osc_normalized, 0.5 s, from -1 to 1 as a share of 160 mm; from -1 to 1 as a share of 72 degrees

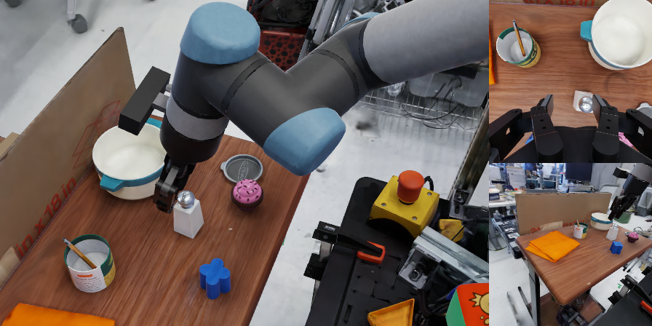R 634 -35 119, 27 3 -96, 9 -100 0, 49. Camera 330 418 764, 27 -61 -74, -92 -40 0

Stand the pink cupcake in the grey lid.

[-0.339, -0.499, -0.188, -0.016, 0.184, -0.003, -0.53]
